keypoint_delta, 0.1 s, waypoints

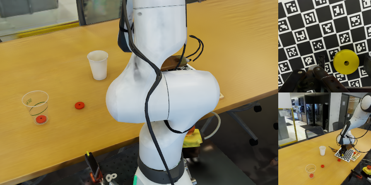R 67 807 1053, 0 100 0, -93 0 -36, 62. Camera 832, 0 62 78, 100 1 0

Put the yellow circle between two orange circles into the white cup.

R500497499461501485535501514
